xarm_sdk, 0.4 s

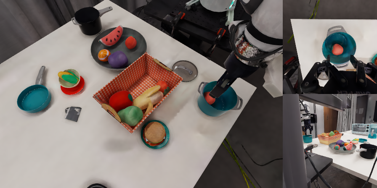R 467 189 105, 2 -1 -100, 99 -13 2, 66. Camera 811 119 550, -37 -26 -89, -56 83 0
arm.set_servo_cartesian([466.6, 189.2, 104.5, 178.8, 0.3, 82.5])
arm.set_gripper_position(633)

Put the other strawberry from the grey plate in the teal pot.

arm.set_servo_cartesian([453.2, 128.3, 148.6, 180.2, 0.2, 75.2])
arm.set_gripper_position(685)
